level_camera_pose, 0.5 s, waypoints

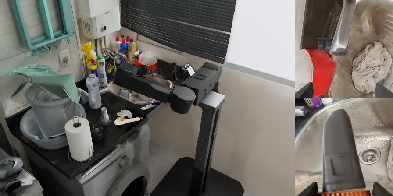R 145 1019 1777, -93 33 17, 29 37 88, 51. L -7 947 1707, 52 54 66, -12 81 -57, 61. Camera 1097, 0 56 83, 100 0 0
R536755694407533517529537588051 L498737677552554566488581443061

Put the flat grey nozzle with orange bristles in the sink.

R530753690404527495510552585010 L504743684549558565484580441061
